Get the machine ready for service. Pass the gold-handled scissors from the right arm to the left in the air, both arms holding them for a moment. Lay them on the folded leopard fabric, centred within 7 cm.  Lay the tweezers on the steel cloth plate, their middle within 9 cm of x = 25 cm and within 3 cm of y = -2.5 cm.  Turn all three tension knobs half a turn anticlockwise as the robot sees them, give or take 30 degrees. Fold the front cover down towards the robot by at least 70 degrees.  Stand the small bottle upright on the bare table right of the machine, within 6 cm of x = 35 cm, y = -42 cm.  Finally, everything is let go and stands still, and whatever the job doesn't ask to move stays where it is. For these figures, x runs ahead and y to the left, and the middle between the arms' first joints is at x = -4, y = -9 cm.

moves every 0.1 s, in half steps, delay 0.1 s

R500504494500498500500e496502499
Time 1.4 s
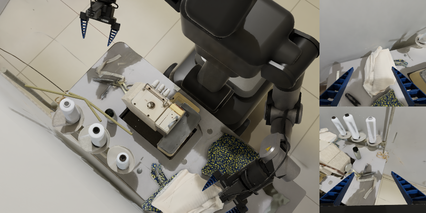C575 R436794395473559424406499533101e517765464 L545794237434559453445505583101e615786319

R504516476500490500500e483508494
R509532452500478500500e466514488
R518546428502468501500e448520479
R526558410504458501500e436522472
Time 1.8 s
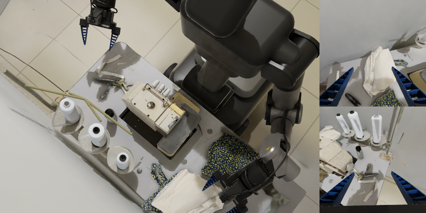C575 R438799388481560422403498523101e512767462 L545794237434559453445505583101e615786319

R539566399504450501500e424522464
R546572397507444505500e416520457
R554576403512438509500e410514450
R558578415515432512500e407506445
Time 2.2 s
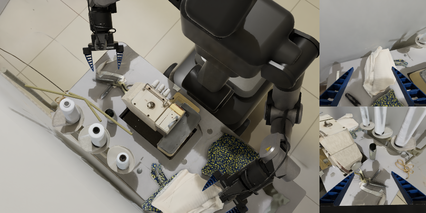C575 R446814369508564423401495485101e497770455 L545794237434559453445505583101e615786319

R555580435517430512500e408498441
R547580459520432516500e413490441
R533578486523434519500e419482443
R516570508525438520500e426476446
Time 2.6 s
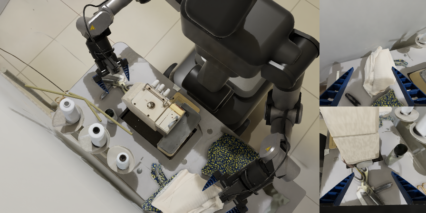C575 R457831359534575443422490439101e480770444 L545794237434559453445505583101e615786319

R497562526527444520500e435472449
R479550539525450520500e444470454
R471538545524458517500e454470462
R467526543520466516500e464472470
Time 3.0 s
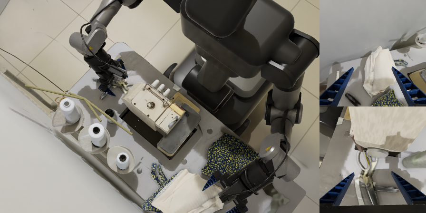C575 R456843365540588473453494412101e467765434 L545794237434559453445505583101e615786319

R470516536515476512500e473478480
R479508524511486506500e484486486
R490504509506494502500e494494494
hold
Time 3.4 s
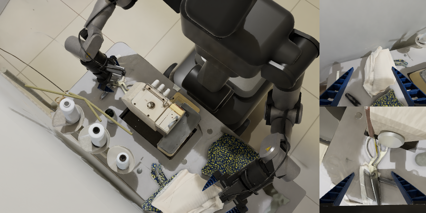C575 R451846371537592487467500406101e462761430 L545794237434559453445505583101e615786319

hold
hold
hold
R503506499499492497472
R507512498498482495472
